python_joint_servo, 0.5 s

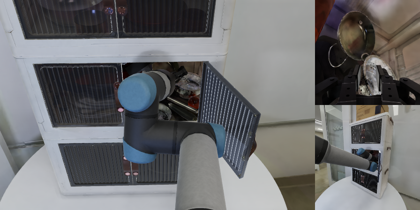R joints -196 -45 69 -172 -103 -36, 902 -182 358, 74 -44 -51, -7 -80 60, 24. Camera 167 -9 947, 73 -13 -67, -18 -98 -1
arm.servo_j([-3.427, -0.783, 1.202, -3.007, -1.795, -0.634])
arm.gripper.move(0.024)

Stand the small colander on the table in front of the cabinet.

arm.servo_j([-3.426, -0.767, 1.171, -2.960, -1.795, -0.636])
